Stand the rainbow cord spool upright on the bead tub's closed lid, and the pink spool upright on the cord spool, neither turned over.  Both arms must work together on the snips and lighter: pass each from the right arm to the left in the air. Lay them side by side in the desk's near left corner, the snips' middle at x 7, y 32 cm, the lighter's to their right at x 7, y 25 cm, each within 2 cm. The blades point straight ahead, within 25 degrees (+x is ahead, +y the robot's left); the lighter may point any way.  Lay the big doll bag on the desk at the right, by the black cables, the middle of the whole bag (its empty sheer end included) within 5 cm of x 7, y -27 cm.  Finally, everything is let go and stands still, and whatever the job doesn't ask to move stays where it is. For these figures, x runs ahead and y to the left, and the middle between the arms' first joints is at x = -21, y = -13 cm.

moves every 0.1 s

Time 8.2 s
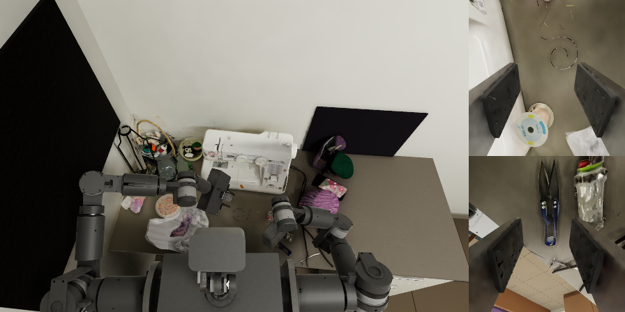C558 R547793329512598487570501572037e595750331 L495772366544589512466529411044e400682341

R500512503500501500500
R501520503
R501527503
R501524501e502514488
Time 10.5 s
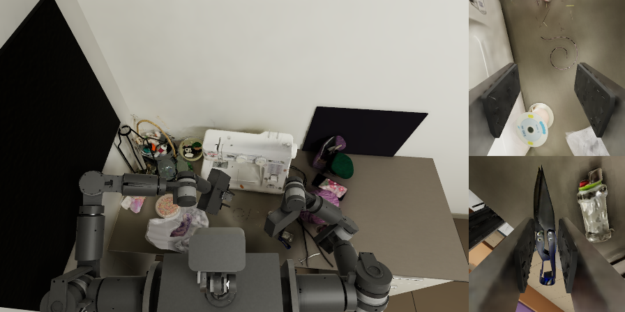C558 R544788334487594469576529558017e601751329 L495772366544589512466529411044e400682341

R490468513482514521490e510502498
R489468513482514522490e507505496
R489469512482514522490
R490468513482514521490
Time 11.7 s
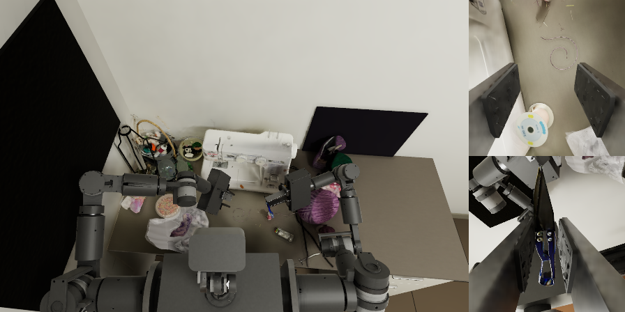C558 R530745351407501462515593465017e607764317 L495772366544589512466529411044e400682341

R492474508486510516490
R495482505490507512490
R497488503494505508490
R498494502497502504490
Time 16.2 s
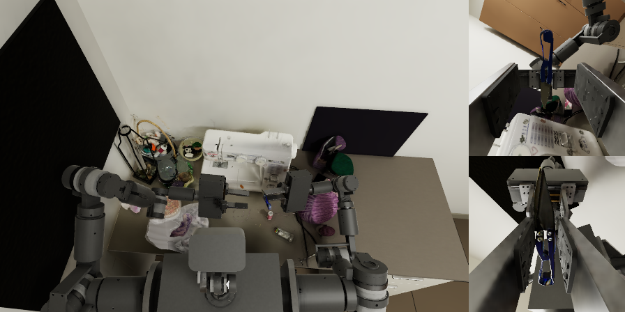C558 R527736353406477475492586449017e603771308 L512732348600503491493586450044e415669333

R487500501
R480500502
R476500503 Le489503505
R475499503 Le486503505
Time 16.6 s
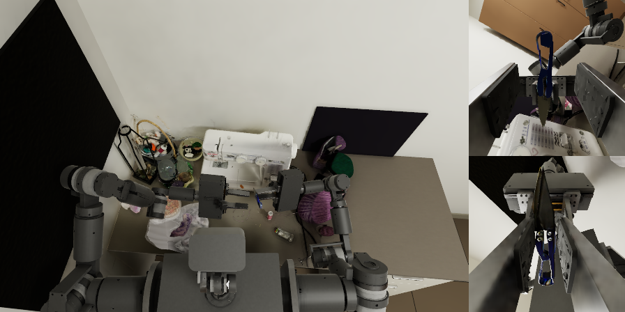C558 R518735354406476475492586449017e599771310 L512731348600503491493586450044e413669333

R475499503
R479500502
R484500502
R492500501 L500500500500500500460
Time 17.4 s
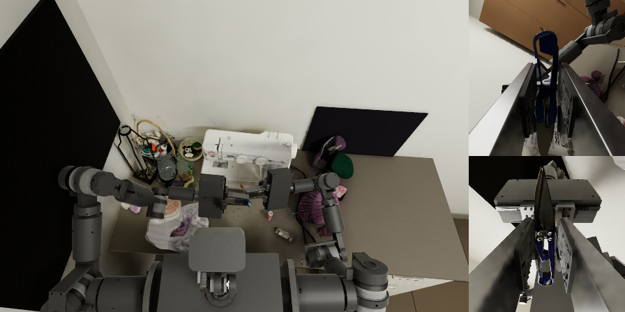C558 R510736355406477475492586449017e594771311 L512731348600503491493586450016e411670334

L500500500500500500484
hold
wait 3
R500500500500500500528
R500500500500500500528
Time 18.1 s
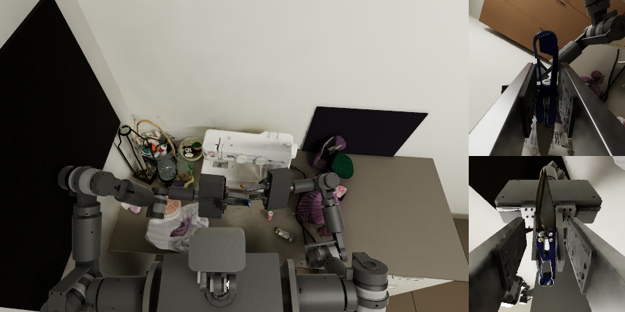C558 R510735355406477475492586449038e594771311 L512731348600503491493586450016e410670334

R500500500500500500513
hold
hold
hold
R507502502500500500512 L492501500500503503490
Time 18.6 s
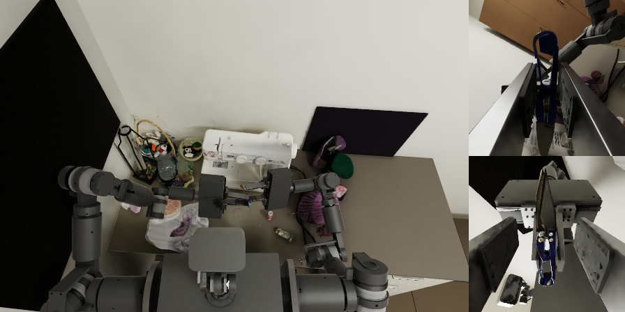C558 R510736356406477475492586449049e595770311 L511732348599505490491586450016e410669334

R515504503500500500512 L483502500501505506490
R519513499498499495500 L476513491503509512490
R519520495495497490500 L471525480502514517490
R509527486490493482500 L472536471503516520490
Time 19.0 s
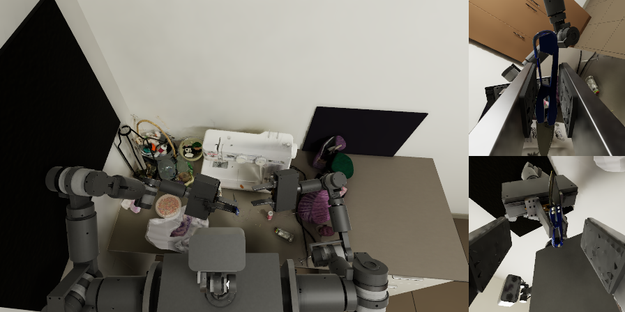C558 R517742354405486473504582443056e600769311 L500740342593525474466583455016e410664331

R499533477487491475500 L474545464504518522490
R496537473487490474500 L466546470504517523490
R496539472486490474500 L457544477504516525490e511494492
R499537475487493473500 L450539486505512525490e505492492
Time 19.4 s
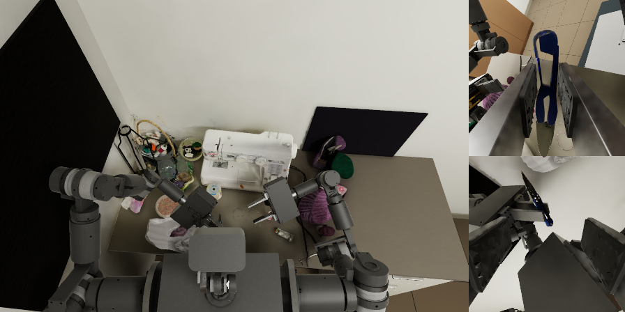C558 R515758342410516459542559431056e605766314 L484759330570557456429565472016e417661327

R502534480488496473500 L446535494506509523490
R505531485489501473500 L442530500506508523490
R507528488491504471500 L440526505506508524490
R512529489492505471500 L438521510506507524490e503494493
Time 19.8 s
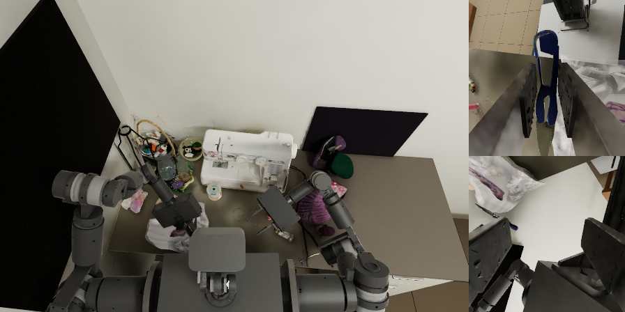C558 R518772335423545455559523423056e608762317 L458772330538581456408536487016e423658322

R515531490492505471500 L437516512507506523490e498494495
R516527493493507472500 L437510516508505521490
R517521497495510473500 L438505519508503521490
R517517500497514473500 L438501521509503521490
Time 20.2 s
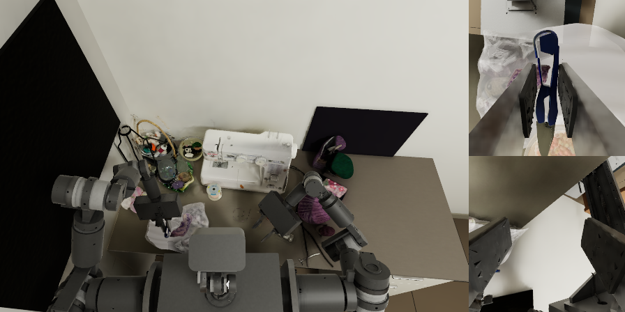C558 R525783333443570458550489414056e609757321 L431776338507593465400505496016e426656318

R517513502499516474500 L438498523509503520490e500495495
R519510504500516475500 L438501520509502520490e497497499
R520509505500517475500 L437506516509503521490
R521505507502519477500 L441517502505502519490
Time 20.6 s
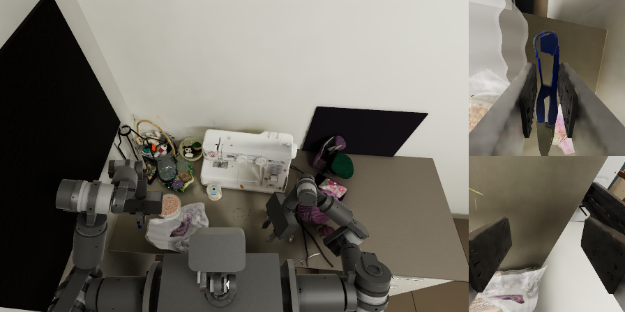C558 R532787334462587468521474406056e609753325 L406777345479595476402478498016e429656317

R521502508505520479500 L445527491502501517490e505517515
R521499510507522481500 L452535483500501515490e502522521
R522495512509524483500e491498504 L459541478499501513490
R520496511509524484500e484502504 L471539483499500508490
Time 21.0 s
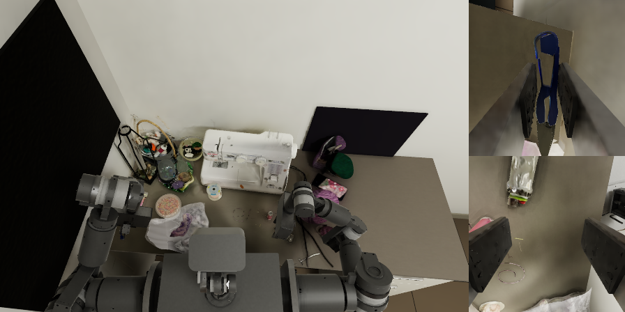C558 R543787339485598489475485404056e606749329 L384794339456587478411455498016e432667325

R515498509509523484500 L481535490
R514509508507516488500 L490526495e484515519
R513519508504510493500 L497518498e484509514
R508521505501505497500e499516488 L499509499
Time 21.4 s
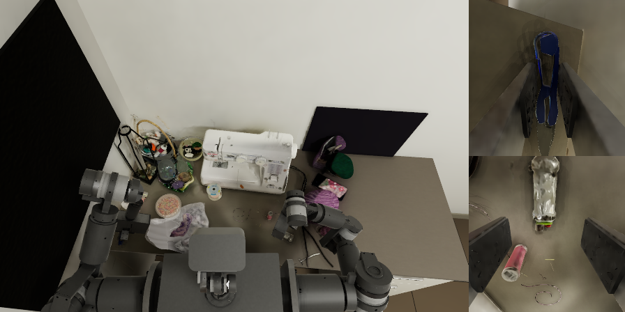C558 R548792343499600499453499412056e603750329 L380804337455587478411454498016e428674332

R503519502e499517487 L499502499
R501510499
R500502499 Le494498502
Le494498502
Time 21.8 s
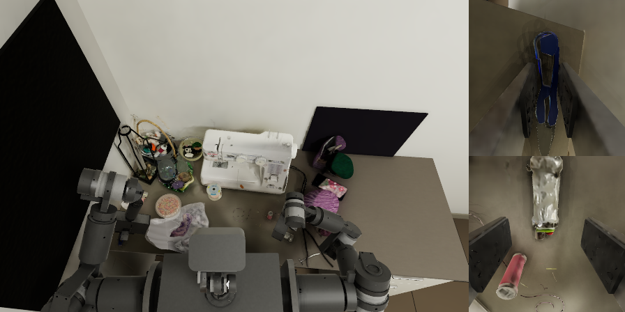C558 R549796342499600499453499412056e603754326 L379804337455587478411454498016e427674332

hold
hold
hold
hold
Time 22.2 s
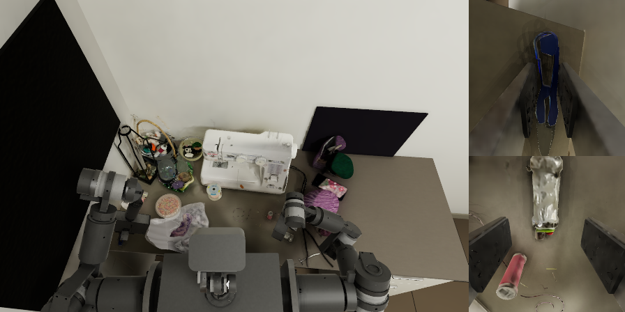C558 R549796342499600499453499412056e603755326 L379804337455587478411454499016e427674332

R500508501 L500500500500500500514
R500516501500501500500 L500500500500500500514
R500522500 L500500500500500500505
R500525500 Le488497503
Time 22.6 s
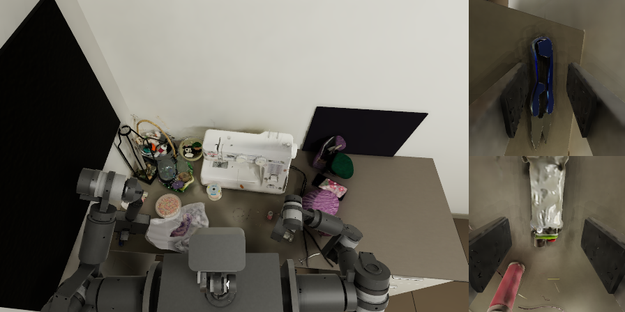C558 R548803343499600499452499412056e605757323 L379804337455587478411454498030e426674332

R501520500 Le485496504
R501515499
R500507500501500500460e497507494 L502492500
R500501500500500500460e495506496 L504485501
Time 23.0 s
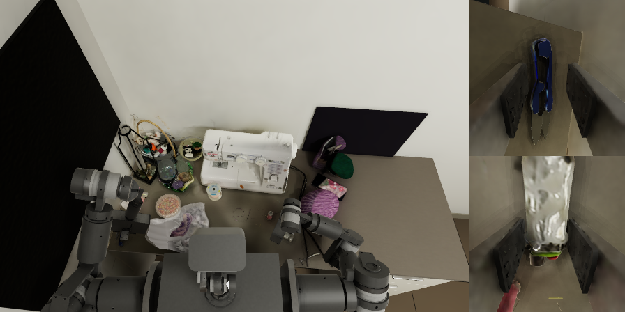C558 R549808343499600500452499412031e606759320 L380802337456587478411454499030e423670332

R499500500500500500468 L509473503e484474489
R500500500500500500471 L514462504501500499500e479465483
R500500500500500500471 L522454508501501495525
R500500500500500500471 L529450510501500492525
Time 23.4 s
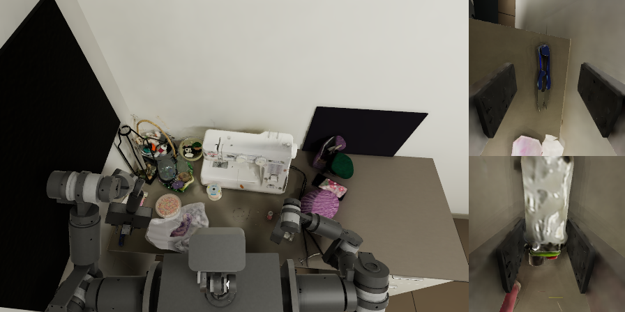C558 R548808343499600500452499412030e605760320 L389785338460589477409459499052e418658324

L533452517502500491505
L536456523502500492500
L532465524501500493500
Re495504497 L527472523501500494500e487496498
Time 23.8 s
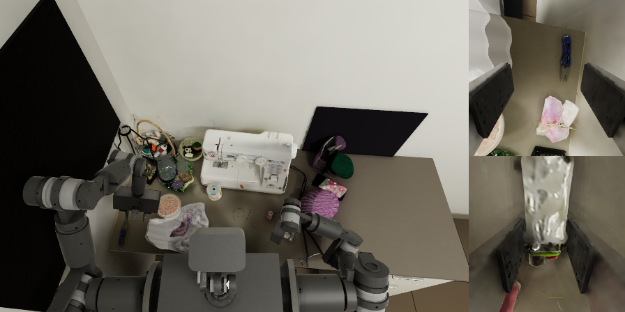C558 R548808343499600500452499412030e605760320 L405769346473594478404472500055e414649317

Re495505497 L518480517501499497500
L510487511501499499500
L502493507
L496497503
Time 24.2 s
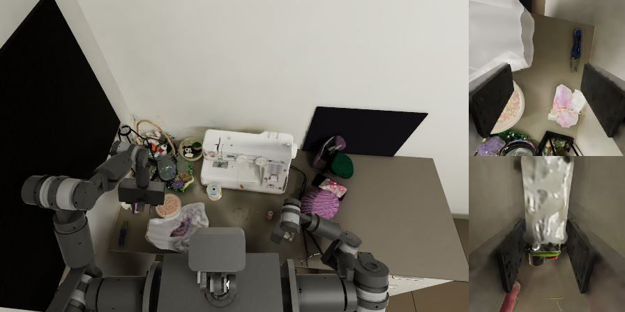C558 R548808343499600500452499412030e604761319 L410764350477595478403476499055e412649316

L495497502
L495498502
L494498502
L495498502
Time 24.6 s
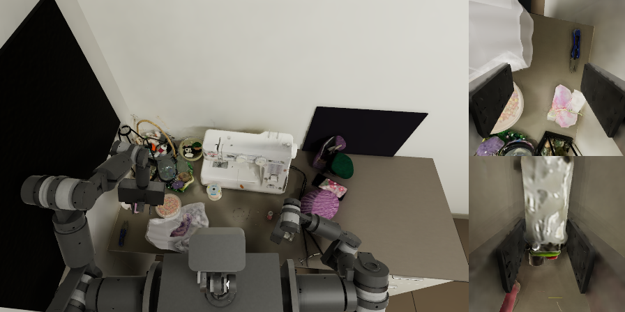C558 R548808343499600500452499412030e604761319 L410764350476595478403475499055e412649316

L497498502
L498499501
hold
hold
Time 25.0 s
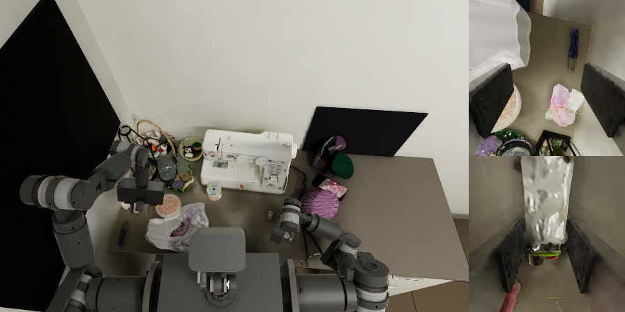C558 R548808343499600500452499412030e604761319 L409764350475595479403475499055e412649316

hold
R500492500
R500484500
R496472503500500503490
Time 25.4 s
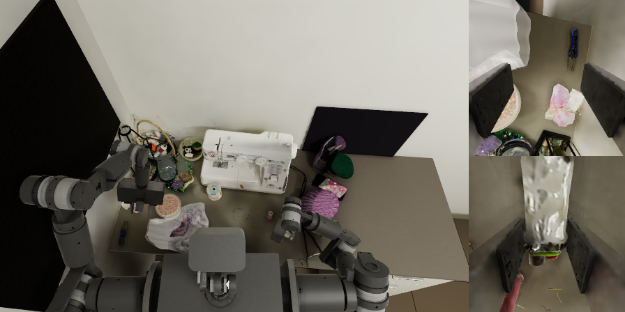C558 R549805343499600500452499412030e603760320 L409764350475595479403475498055e412649316

R493462506500500506490
R487460514501501518490
R482460519501501529490
R482461521500502531490e515508488
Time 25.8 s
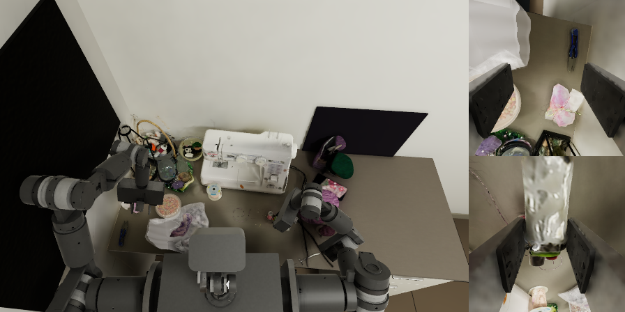C558 R542785350467595501453485413030e607758321 L409764350475595479403475498055e412649317

R482463521500502531490e509512486
R481461519500502531490
R482459518500502531490
R483458517501501531490
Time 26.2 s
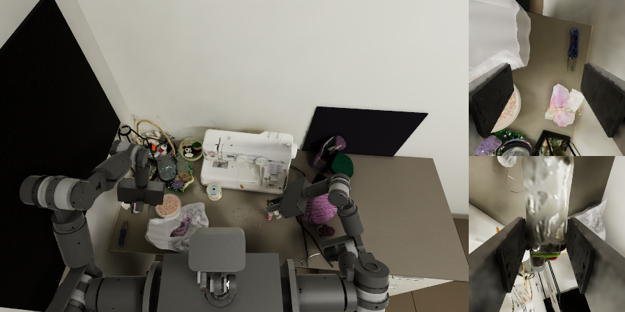C558 R535770357432573502462467413030e609763316 L409764350475595479403475498055e412649317

R483456516501501532490
R483453514500501532490
R484452513500502531490
R484452513500501531490
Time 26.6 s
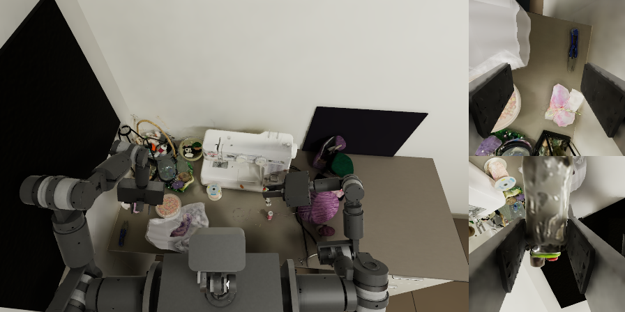C558 R527747365404527504483453413030e604769310 L409764350475595479403475498055e411649317

R485453512500501532490
R487459510500501528490
R489465508500501524490
R492474506500500517490
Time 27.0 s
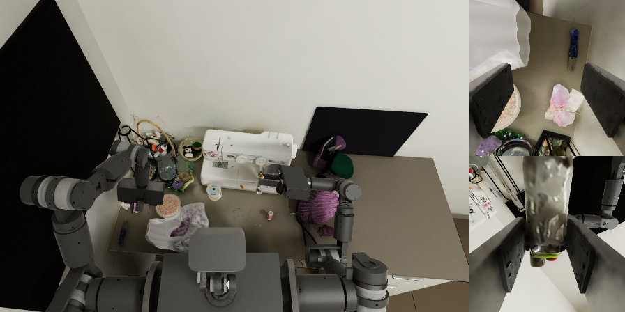C558 R522730369401488505501450413030e593773307 L409764350475595479403475498055e411649317

R495484504499500511490
R498492502500500506490
R500498500
hold
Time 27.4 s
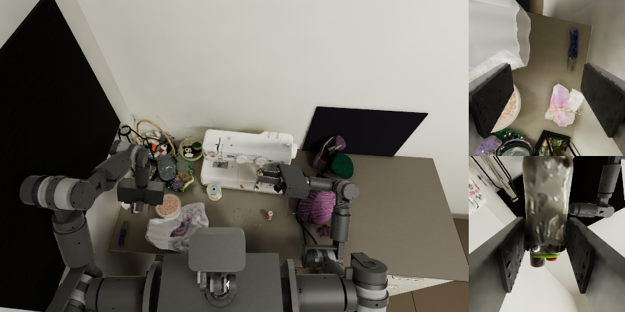C558 R521727370402480506505450413030e590774307 L409764350475595479403475498055e411649317

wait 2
L502501499e500500500
L507502496499498498500e500501501
L515505492497495495500e500502503
L524507488496493494500e501504504
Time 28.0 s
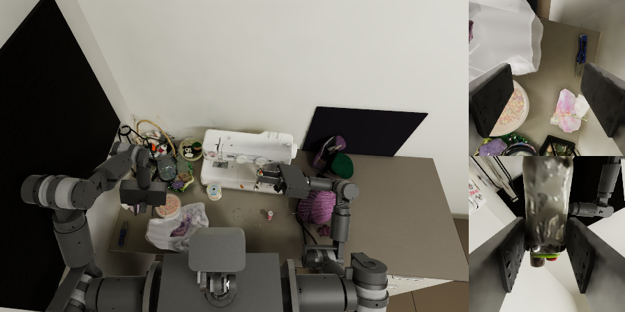C558 R521727370402480506505450413030e590774307 L414765348481595475402479494055e412650317

L531508485495492492500e501504505
L537508482494490490500e501505506
L543507480493488489500e501506506
L549505479492487488500e501507508
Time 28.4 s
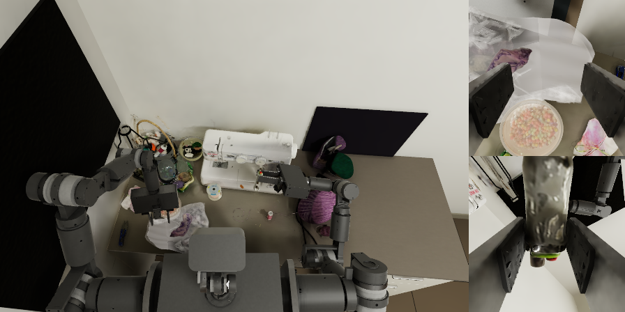C558 R521727370402480506505450413030e590774307 L429768341498594466402491482055e412652320

L553502479490485487500e501509509
L557499479489483487500e502510509
L560495481488482487500e502510509
L561489484486481486500e502511510
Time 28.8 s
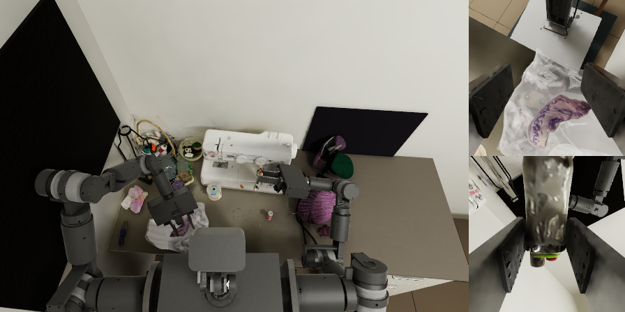C558 R521727370402480506505450413030e590774307 L457767332531583453412507454055e412656324

L560485488485480486500e502512510
L559482493484480486500e502512510
L557478497484479486500e502512510
L554476503483479487500e502512509
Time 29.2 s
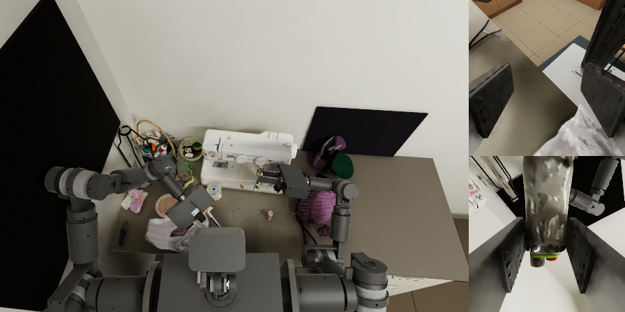C558 R521727370402480506505450413030e590774307 L482758329562560450433508427055e413661328

L550474509482479487500e502513510
L545473514482479488500e502513509
L539474519481479489500e502513508
L534476523482480489500e502513508
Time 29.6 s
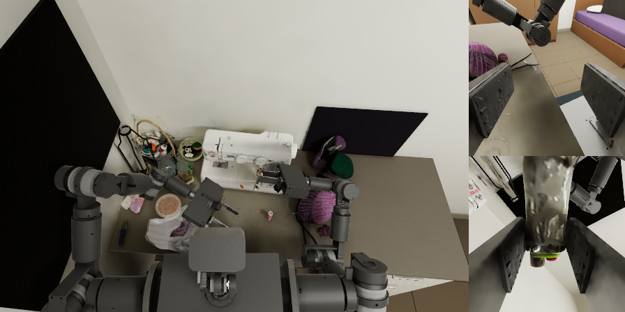C558 R521727370402480506505450413030e590774307 L501746336585534461460495408055e414667332

L528479527482480490500e502513508
L522482529482481490500e501512507
L517484530484482491500e501512506
L512487530485484492500e501510505
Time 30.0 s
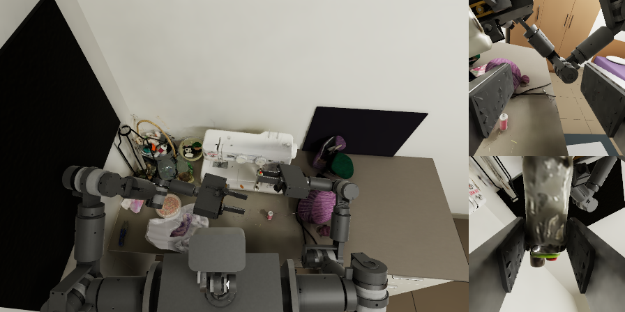C558 R521727370402480506505450413030e590774307 L510738349597513481485474405055e414672335

L508491529486485493500e502510505
L504494527487486494500e501509504
L502496524488488495500e501508504
L501498521490490495500e501507503
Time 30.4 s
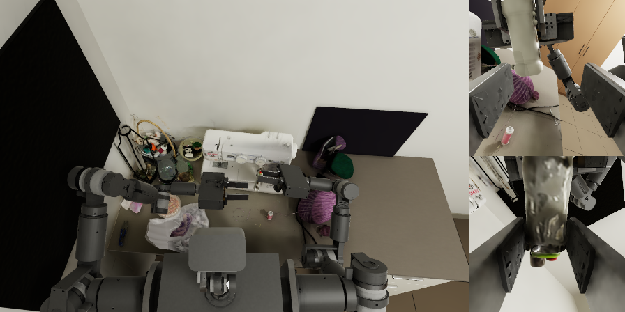C558 R521727370402480506505450413030e590774307 L512736360600502499500456410055e415675336

L499499517493492496500e501506503
L499500512495495498500e500503501
L500500506497497499500e500501501
L500500502e500500500
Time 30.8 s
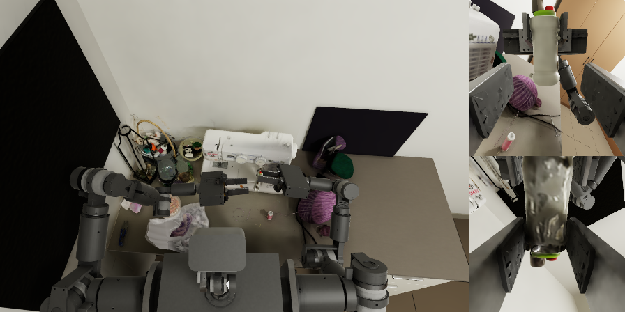C558 R521727370402480506505450413030e590774307 L512735364600498506505450413055e415677337

hold
hold
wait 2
R494500500
R489500499
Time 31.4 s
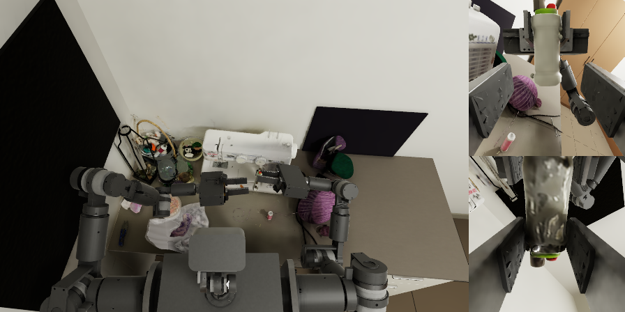C558 R520726369402480505506450413030e589774307 L512735365600498506505450413055e415677337

R483501498
R479501497 Le490502504
R483501497e501501496 Le488503504
R487500498e506501497
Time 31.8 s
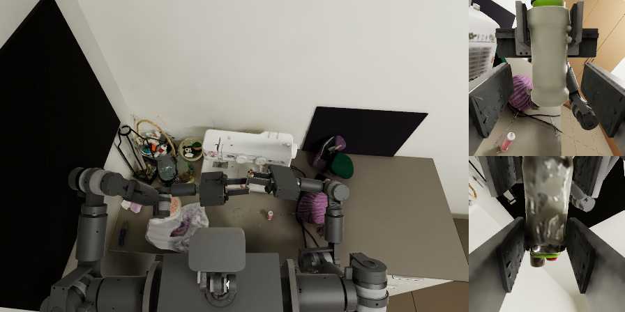C558 R512727369402480505505450413030e587774305 L512736364600499506505450414055e413678338

R494501500 L500500500500500500460
L500500500500500500460
L500500500500500500469
L500500500500500500470
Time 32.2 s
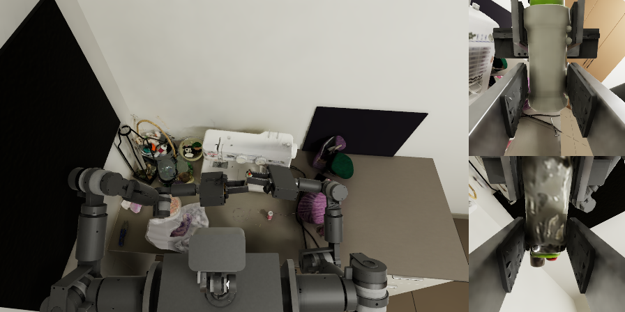C558 R512727369402480505505451413030e588774305 L512736364600499506505450414030e413678338

L500500500500500500470
L500500500500500500470
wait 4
R500500500500500500525
R500500500500500500525
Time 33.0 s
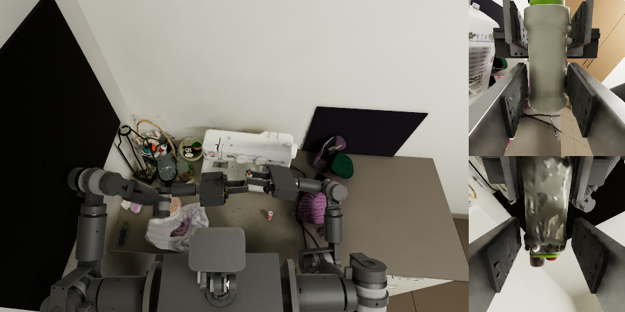C558 R512727369402480505505451413047e588774305 L512736364600499506505450414030e412678338

R499500500500500500514
hold
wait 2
R508501499 L495500499504502501490
R515503499 L490501499507504503490
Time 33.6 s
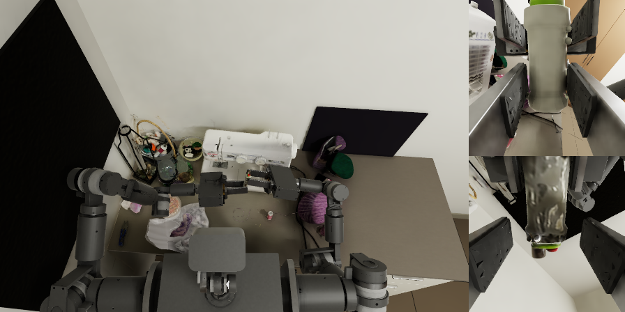C558 R513727368402480505505450413054e590774305 L511737364600500504504453412030e412677338

R523512498501500496500 L485504496513508506490
R530519496502500492500 L480507493518512507490
R530530494505500482500 L481514488522514509490
R526540493509500474500 L483521483525515510490
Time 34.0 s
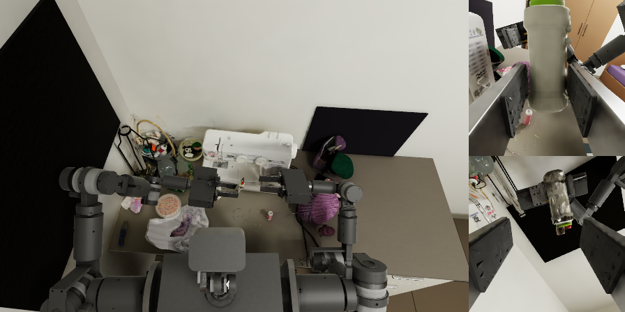C558 R525738366400499504496455411054e600773305 L502741360598513488490481402030e411674337

R525544493510499472500 L484524481525516510490e502493496
R525546492509499471500 L486525481525516511490e503491494
R526549492509500472500 L485523484525516511490
R528552491509500473500 L482521487526516511490
